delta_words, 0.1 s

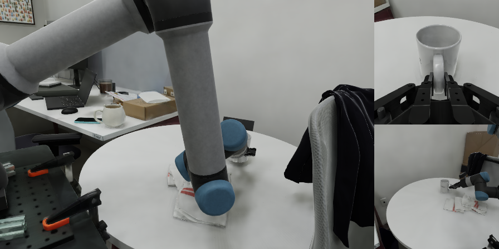R 191 358 780, 26 53 81, 95 2 -32, 15. Camera 429, 2 32 95, 100 -5 0

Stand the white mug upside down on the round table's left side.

R left 7 up 43 away 18 tipaway 1 ccw 2 tipleft 7 close 15
